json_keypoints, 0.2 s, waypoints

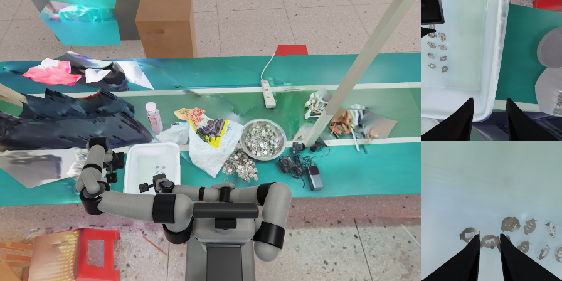R 277 339 32, 17 34 -93, 93 25 26, 20. L 302 490 240, 0 0 -100, -17 99 0, 32. Camera -159 29 1352, 48 2 -88, 0 -100 -2
{"right": {"points": [256.4, 297.9, 143.2, 257.9, 333.5, 26.8, 295.6, 343.7, 37.5]}, "left": {"points": [302.0, 490.0, 360.2, 297.8, 515.7, 240.2, 306.6, 464.0, 240.3]}}

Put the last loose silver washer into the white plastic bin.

{"right": {"points": [255.2, 295.1, 150.2, 243.0, 327.1, 30.1, 307.8, 344.6, 48.3]}, "left": {"points": [301.9, 489.9, 360.2, 297.5, 516.3, 240.1, 306.6, 463.1, 240.2]}}
